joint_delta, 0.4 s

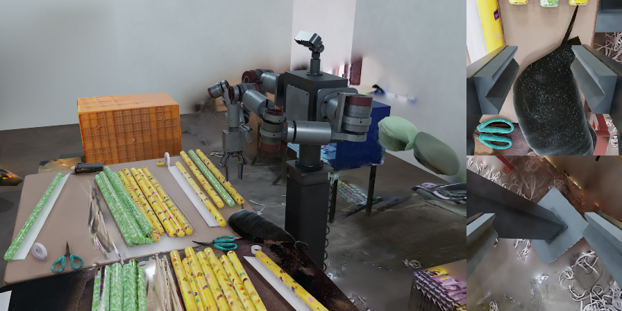R joints 94 -52 -53 -124 99 123 2, 159 -312 127, -6 61 -79, 70 -54 -46, 69. L joints -7 87 -10 -71 -93 97 5, 371 128 157, 0 1 -100, -100 0 0, 43. Camera 936 1678 855, -32 -88 -34, -94 34 0

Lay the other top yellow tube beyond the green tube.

done
